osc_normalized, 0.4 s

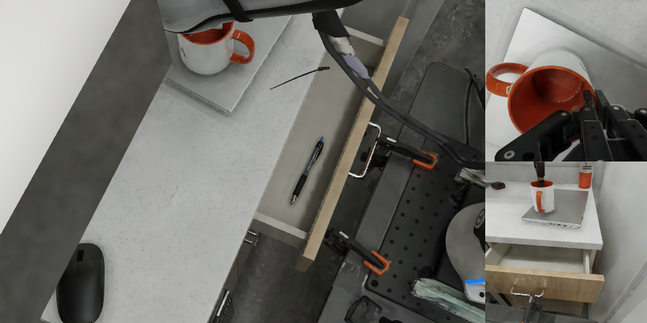R 571 -53 296, -1 1 -100, 92 39 -1, 5. Camera 294 311 1058, 13 -27 -95, -90 -43 0

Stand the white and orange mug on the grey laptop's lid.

[-0.001, -0.002, -0.002, 0.000, 0.000, 0.000, 0.99]
